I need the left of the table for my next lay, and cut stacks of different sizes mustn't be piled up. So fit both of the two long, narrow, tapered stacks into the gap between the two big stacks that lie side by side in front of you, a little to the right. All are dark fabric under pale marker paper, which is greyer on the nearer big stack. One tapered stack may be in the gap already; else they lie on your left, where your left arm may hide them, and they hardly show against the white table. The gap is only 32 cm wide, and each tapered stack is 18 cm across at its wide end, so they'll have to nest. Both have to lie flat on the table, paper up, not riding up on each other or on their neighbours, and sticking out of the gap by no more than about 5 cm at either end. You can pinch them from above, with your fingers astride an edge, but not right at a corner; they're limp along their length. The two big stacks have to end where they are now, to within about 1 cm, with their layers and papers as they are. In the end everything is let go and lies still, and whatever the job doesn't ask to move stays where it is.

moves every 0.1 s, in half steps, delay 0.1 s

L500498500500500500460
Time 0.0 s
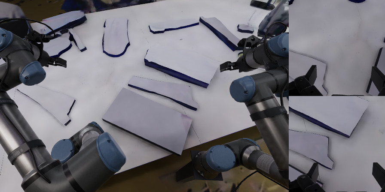C557 R608646383500588547600501499088 L388643389502587549600501496088

L500498500500500500460
L500498500500500500460
L500498500500500500469
L500498500500500500485
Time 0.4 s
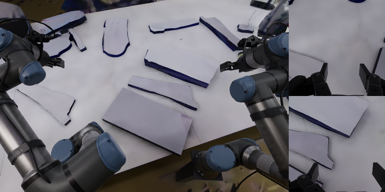C557 R608646383500588547600501499088 L388643389502587549600500496051

L500500500500500500492
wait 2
L501498504500502500500
L509494520500510500500
L519486542498520502500
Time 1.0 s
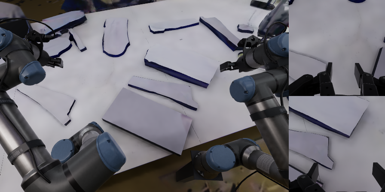C557 R608646383500588547600501499088 L389643389502587549600501495039

L533482567498532502500
L547482588496540501500
L567486610496550501500
L591494628495556503500
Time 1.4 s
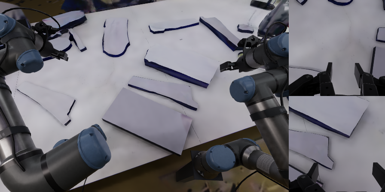C557 R608646383500588547600501499088 L397639405513588545595501470039

L618506643495562503500
L649522651495566503500
L684540653495570505500
L718562645497574506500
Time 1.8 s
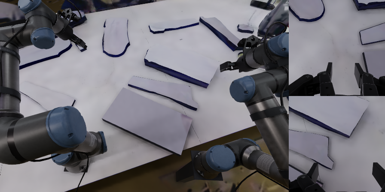C557 R608646383500588547600501499088 L418642429526590535579502438039

L751584629497576506500
L776604603495574503500
L683572556498546502500
L691582535498544502500
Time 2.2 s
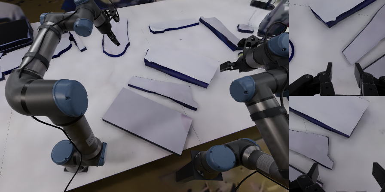C557 R608646383500588547600501499088 L463657451536591519543502410039

L725602516500552502500
L699590512498544502500
L687592489498542502500
L704604472498544502500
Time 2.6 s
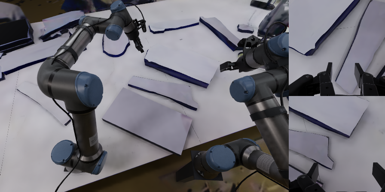C557 R608646383500588547600501499088 L498672454539592507516501401039

L678592471500538502500
L653586461500532502500
L653590451500532502500
L685610432500540502500
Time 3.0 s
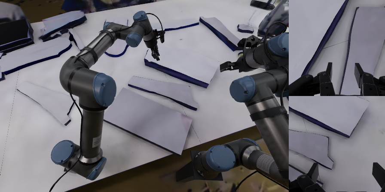C557 R608646383500588547600501499088 L529689448538592498492501400039

L632584443500528502500
L580552462500518500500
L534524482500508500500
L509506496
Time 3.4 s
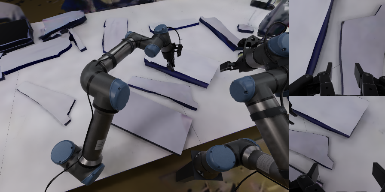C557 R608646383500588547600501499088 L552703439536593491476500403039

hold
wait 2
L502524498501500508500
L502580500502500523500
L500644500507498542500
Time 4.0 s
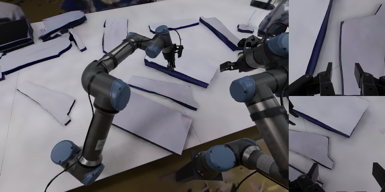C557 R608646383500588547600501499088 L553706439533594491475500403039

L496678499513500551500
L494666497515500552500
L494614497512502535500
L496552497505500517500
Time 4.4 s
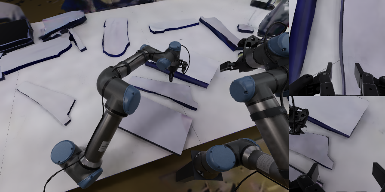C557 R608646383500588547600501499088 L552738439501600499475500403039

L498512498
hold
hold
hold
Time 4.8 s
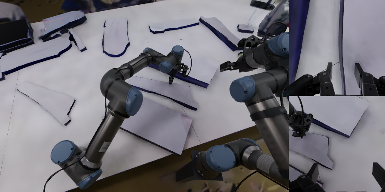C557 R608646383500588547600501499088 L551739439500600500475500403039

hold
hold
hold
hold
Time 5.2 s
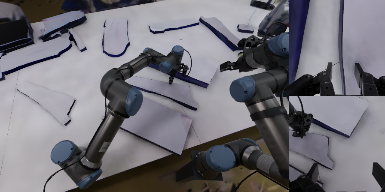C557 R608646383500588547600501499088 L552739438500600500475500403039

hold
hold
hold
hold
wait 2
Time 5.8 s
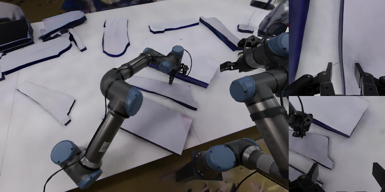C557 R608646383500588547600501499088 L552739438500600500475500403039

hold
hold
hold
hold
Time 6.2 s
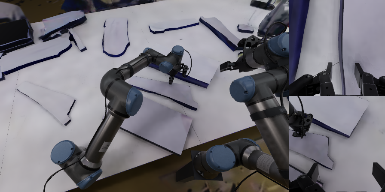C557 R608646383500588547600501499088 L552739438500600500475500403039

hold
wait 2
L500502500
L500504500
L500506500
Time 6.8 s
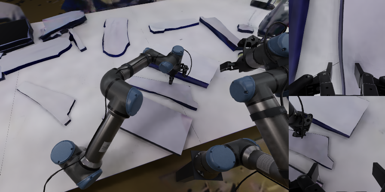C557 R608646383500588547600501499088 L552739438500600500475500403039

L500506502
L500506502
hold
L500502500
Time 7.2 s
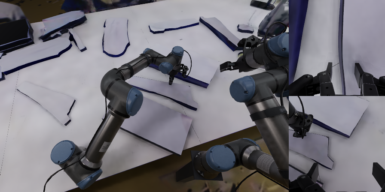C557 R608646383500588547600501499088 L552740438500600500475500403039

L500504500
L500504500
L502504502
L500500500
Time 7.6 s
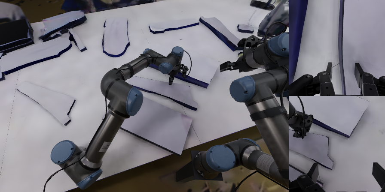C557 R608646383500588547600501499088 L552741438500600500475500403039

hold
hold
L500494500
L500492500
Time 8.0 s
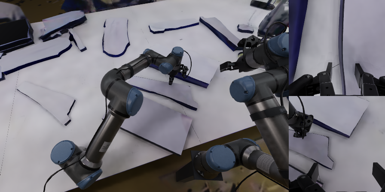C557 R608646383500588547600501499088 L552741439500600500475500403040

L500490500
L502492500
L502492502
L502492502500500500461
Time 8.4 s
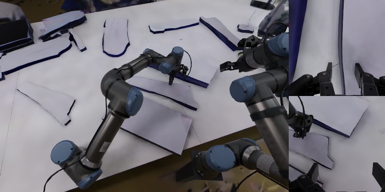C557 R608646383500588547600501499088 L552741438499600500475499403040

L500492502500500500461
L500494502500500500461
L500498500500500500478
L500496500500500500490
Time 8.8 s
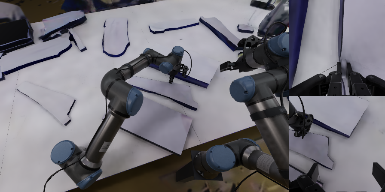C557 R608646383500588547600501499088 L552740438499600500475499403010

L500496502500500500491
L500496502500500500491
L500496502
L500492500
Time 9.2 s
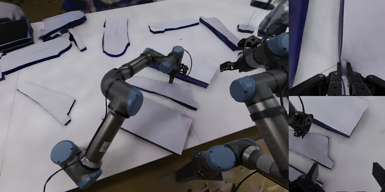C557 R608646383500588547600501499088 L552740439499600499475499403010

L500486500
L500486500
L500492500
hold
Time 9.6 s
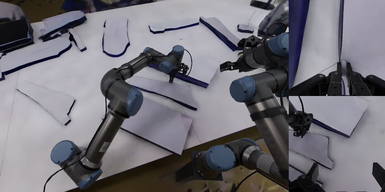C557 R608646383500588547600501499088 L552738438499600499475499403010

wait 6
L498500489
L494502477500502498491
L494502468500504498491
L496502467500506498491
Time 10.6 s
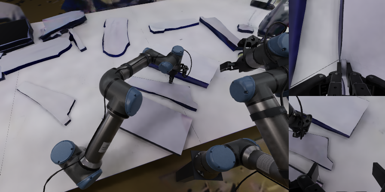C557 R608646383500588547600501499088 L551738436500600500475500403009

L496502469
L495502471500504500491
L496502475
L498502477
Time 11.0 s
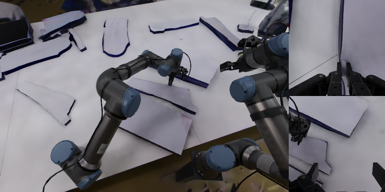C557 R608646383500588547600501499088 L550739431500600500472500404009

L498500479500502500491
L497500481
L497500483
L497500483
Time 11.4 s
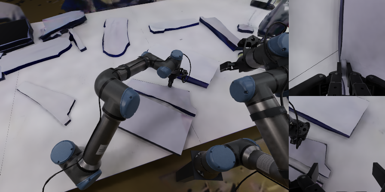C557 R608646383500588547600501499088 L549739427500600500471500404009

L499500486500502500491
L499500486
L500502488
L500500488
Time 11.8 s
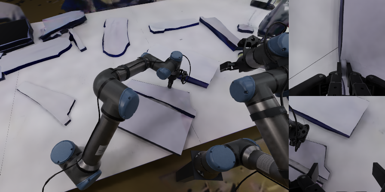C557 R608646383500588547600501499088 L548739425500600500471500404009

L500500490
L500500490
L499500492
L499500492500502500491
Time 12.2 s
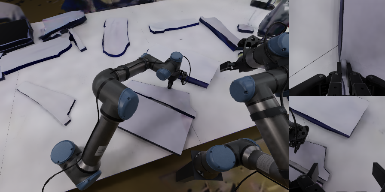C557 R608646383500588547600501499088 L548739424500600500471500404009

L499500494
L499502494
L499502494
L499500492
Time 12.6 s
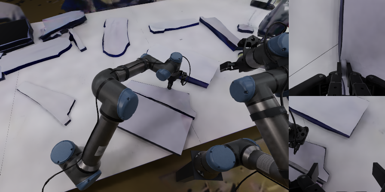C557 R608646383500588547600501499088 L548739423500600500470500405009

L501500492
L501500492
L501500494
L499500494
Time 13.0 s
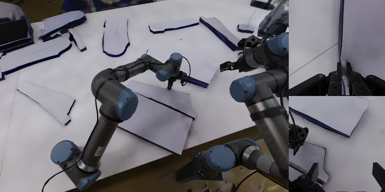C557 R608646383500588547600501499088 L548739422500600500470500405009

L499500492
L499502492
L501500496
hold
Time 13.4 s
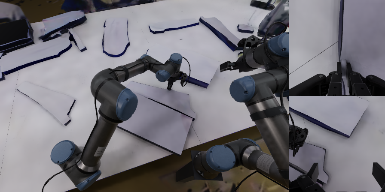C557 R608646383500588547600501499088 L547739421500600500470500405009

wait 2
L502500500
L504500503500502500491
L504500503
L502504502
L500506500
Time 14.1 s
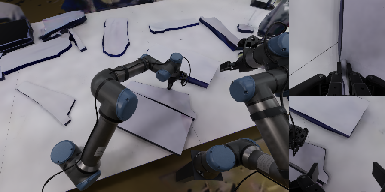C557 R608646383500588547600501499088 L548738421501600500469500405009

L500506500
L500504500
L500504500
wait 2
L500496500500500500514
L500490500500500500507
L500450500500500500507
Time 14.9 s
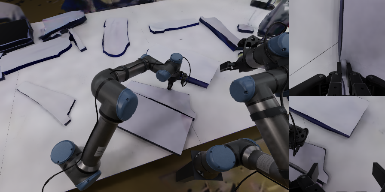C557 R608646383500588547600501499088 L548739421500600500469500405014

L500412500
L472388499502500500522
L444394496502500500523
L419396496500500500522
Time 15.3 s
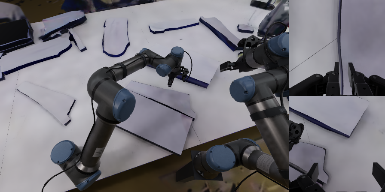C557 R608646383500588547600501499088 L543722420500600500469500405030

L419398496500500498509
L419398496
L422400494
L422400494
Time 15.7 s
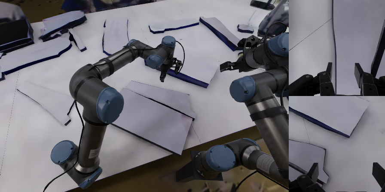C557 R608646383500588547600501499088 L531706420501600500469500405039

L420400494
L448434497
L478472498
hold
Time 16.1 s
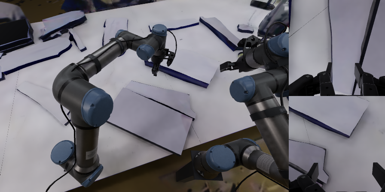C557 R608646383500588547600501499088 L519691419501600500469501405039

hold
L491500506
L464502522498500502500
L423506543496500501500
L381508562492502501500
L342510575492502499500
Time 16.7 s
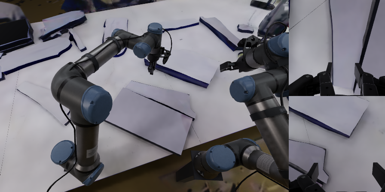C557 R608646383500588547600501499088 L507693426500600498468498405039

L308512581490502498500
L277516575488502498500
L254516565487502496500
L235518548487502492500
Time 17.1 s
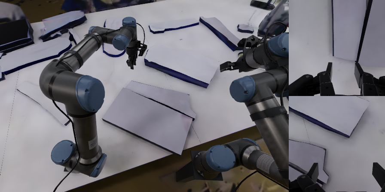C557 R608646383500588547600501499088 L468696440501600490467491406039

L225516527488502488500
L221518502488502486500
L225516479491500482500
L236516456493500481500
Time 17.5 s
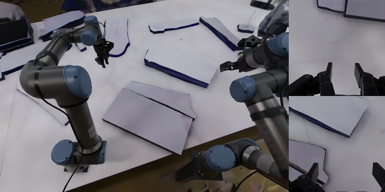C557 R608646383500588547600501499088 L424699443509598484465488407039

L251516437496500479500
L273516420500500480500
L295514410502498480500
L322510405503498482500
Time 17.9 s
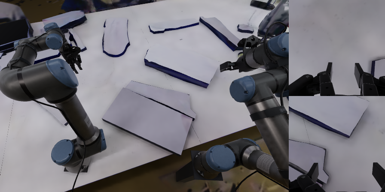C557 R608646383500588547600501499088 L374703429523596482464491407039

L350510408505498483500
L380508413507500485500
L408506426506500487500
L435504444506500491500
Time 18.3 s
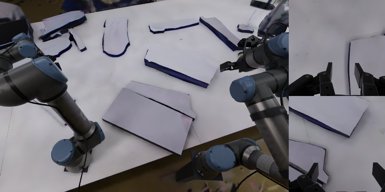C557 R608646383500588547600501499088 L352704414532593485464497407039

L462502465503498494500
L483500483
L497498495
hold
